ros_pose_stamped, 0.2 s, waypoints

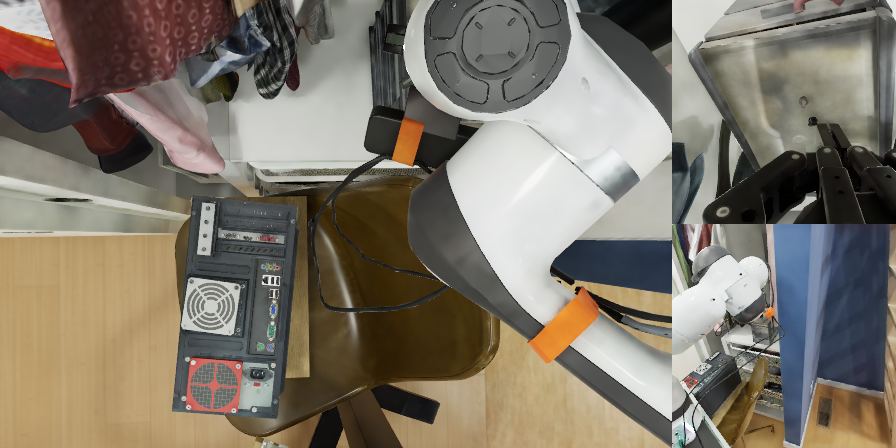R 628 240 178, 38 -7 -92, -16 98 -14, 6. Camera 372 317 731, 5 -7 -100, 37 -93 8
pose: {position: {x: 0.6277, y: 0.2401, z: 0.1784}, orientation: {x: -0.090, y: 0.976, z: -0.052, w: 0.192}}
gripper: {position: 0.0055}

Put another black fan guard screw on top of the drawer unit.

pose: {position: {x: 0.6277, y: 0.2402, z: 0.1784}, orientation: {x: -0.089, y: 0.976, z: -0.052, w: 0.193}}
gripper: {position: 0.0197}
